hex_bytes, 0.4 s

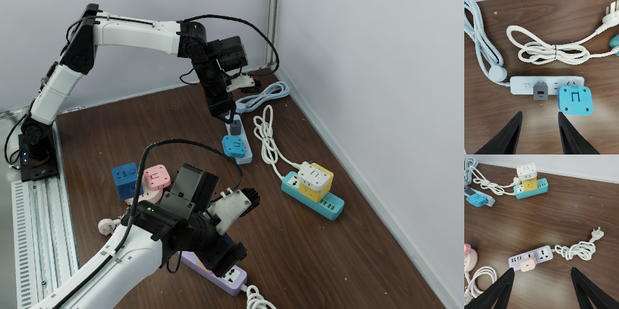R -7 712 452, 44 80 40, 60 7 -80, 81. L -10 791 895, 29 95 7, 19 1 -98, 53. Camera 896, 0 73 69, 100 0 0

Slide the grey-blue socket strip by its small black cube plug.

8047FC7F58027FF7F920D80180588E7E87F77F4701
